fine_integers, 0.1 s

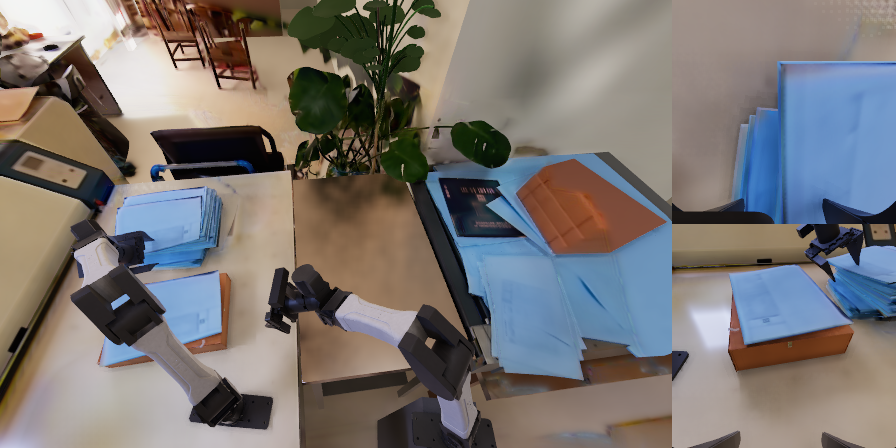R 228 214 84, -3 90 -43, 100 3 -1, 74. L 391 641 81, 48 22 -85, 80 30 53, 74. Camera -52 23 865, 62 4 -79, 8 -100 2
22847,21390,8394,-15055,-15388,-9397,7400,39147,64134,8145,15701,22845,6765,7400

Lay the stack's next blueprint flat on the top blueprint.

22840,21403,8395,-15055,-15382,-9378,7400,39210,63383,8778,15414,22571,6669,6630
